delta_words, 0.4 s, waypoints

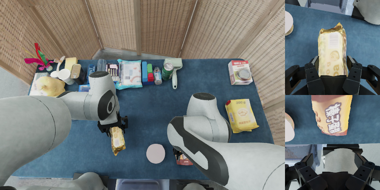R 189 739 6, -1 82 -58, 100 0 -1, 85. L -144 755 121, 6 87 -49, -98 -4 -19, 56. Camera 852, -2 92 39, 100 2 0

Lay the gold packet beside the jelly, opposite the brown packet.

R near 1 tipaway 0 open 1 L right 58 down 40 near 59 tipaway 2 cw 12 tipright 2 open 1
